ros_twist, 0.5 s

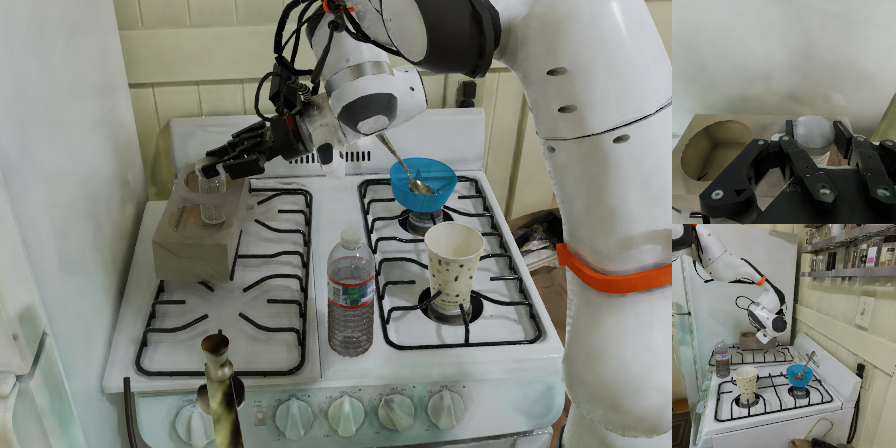R 615 344 186, 21 91 -35, 97 -24 -4, 44. Camera -389 393 759, 80 -20 -57, -24 -97 0

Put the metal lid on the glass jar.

twist: {linear: {x: -0.001, y: 0.001, z: -0.002}, angular: {x: 0.00, y: 0.00, z: 0.00}}
gripper: {position: 0.004}
